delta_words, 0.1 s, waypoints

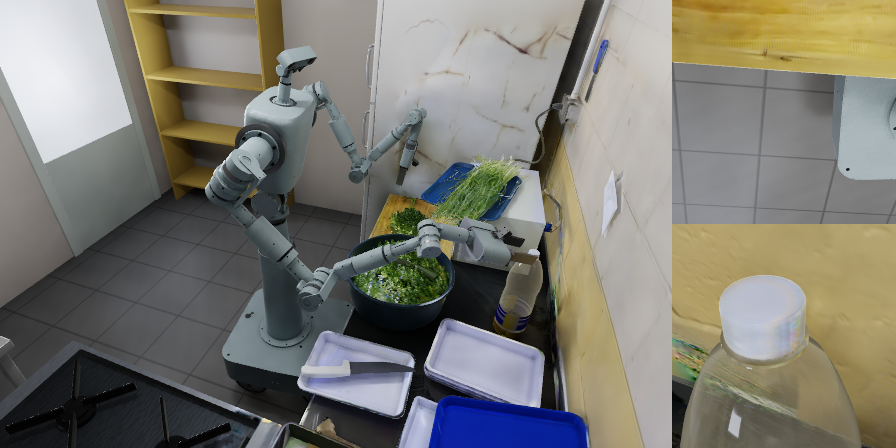R 534 709 903, 95 31 6, 6 1 -100, 71. L 297 870 1649, -17 98 3, -25 -1 -97, 88. Base. Head -17 49. Camera 1045, 0 56 83, 100 0 0

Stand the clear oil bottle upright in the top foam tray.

R right 20 down 10 away 3 tipnear 1 ccw 1 close 1 L right 0 B500500500 E501500
